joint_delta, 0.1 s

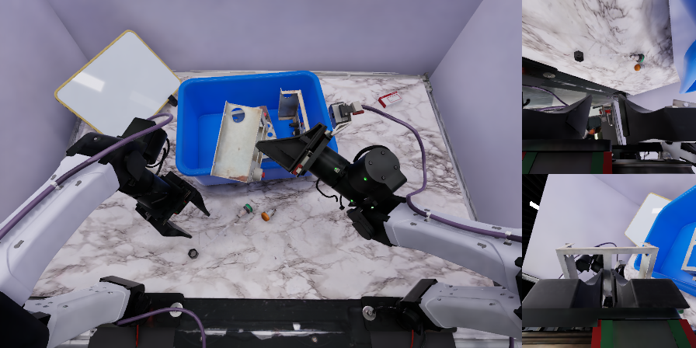R joints 40 81 34 59 -16 67, 271 20 272, 56 81 20, 46 -9 -88, 15. L joints -14 74 57 -70 21 -66, 169 174 129, -5 -35 -94, 80 -58 17, 55. Camera -24 32 715, 47 0 -89, 1 -100 1

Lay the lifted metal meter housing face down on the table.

R500500500500500500485 L558525568470715520501
